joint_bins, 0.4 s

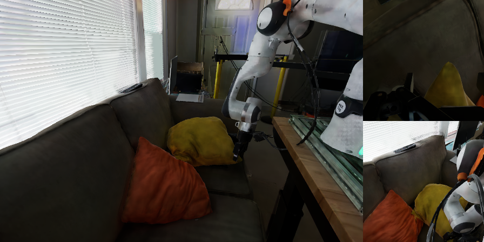R joints -60 74 7 -107 54 169 -83, 249 -325 103, 14 25 -96, 45 84 28, 85. Camera 385 549 696, 20 -89 -40, -97 -22 2

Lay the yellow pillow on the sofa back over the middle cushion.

128 133 129 132 128 130 127 102
